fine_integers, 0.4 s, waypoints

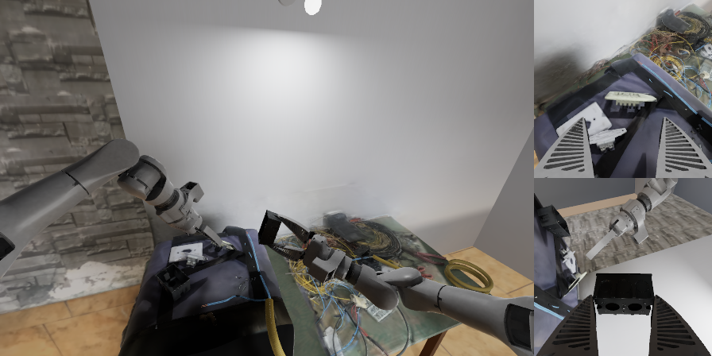R 463 -10 517, 51 84 17, 16 -29 94, 95. L 485 238 473, 43 -20 -88, -42 -91 0, 120. Base. Camera -110 24 969, 91 0 -41, 0 -100 1
46310,-961,51724,7787,17370,22489,9514,48456,23837,47273,28844,-6280,7205,11959,0,0,0

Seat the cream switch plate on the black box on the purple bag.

46302,-980,51731,7798,17343,22477,9110,48499,23786,47309,28779,-6208,7261,11998,485,400,-391
